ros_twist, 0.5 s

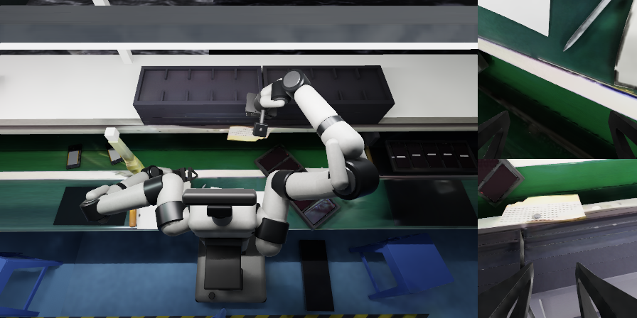R 355 -107 597, 28 18 -94, 4 98 19, 39. L 313 202 124, 27 -53 -80, 1 83 -55, 89. Camera -199 -39 1317, 46 -1 -89, -1 -100 1

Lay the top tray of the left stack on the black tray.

right_twist: {linear: {x: 0.102, y: 0.066, z: 0.073}, angular: {x: -0.28, y: -0.20, z: 0.02}}
right_gripper: {position: 0.039}
left_twist: {linear: {x: 0.000, y: 0.000, z: 0.000}, angular: {x: 0.00, y: 0.00, z: 0.00}}
left_gripper: {position: 0.090}
